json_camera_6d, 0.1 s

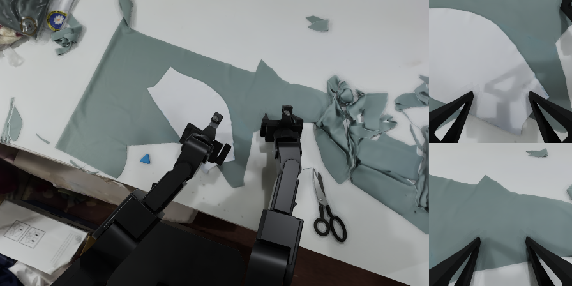R 208 -85 1084, 0 -66 75, 100 1 0, 80. L -17 -6 1055, 19 -16 97, 87 49 -9, 100. Camera 1070, 0 -16 -99
{"right": {"position": [0.208, -0.085, 1.084], "rotation": [0.007, -0.752, -0.659, 1.000, 0.006, 0.004], "gripper": 0.080}, "left": {"position": [-0.017, -0.006, 1.055], "rotation": [0.458, -0.858, -0.232, 0.869, 0.487, -0.087], "gripper": 0.100}}

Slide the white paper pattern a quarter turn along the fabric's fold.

{"right": {"position": [0.204, -0.066, 1.107], "rotation": [0.003, -0.782, -0.624, 1.000, -0.001, 0.005], "gripper": 0.080}, "left": {"position": [-0.017, -0.006, 1.063], "rotation": [0.457, -0.857, -0.237, 0.870, 0.487, -0.083], "gripper": 0.100}}
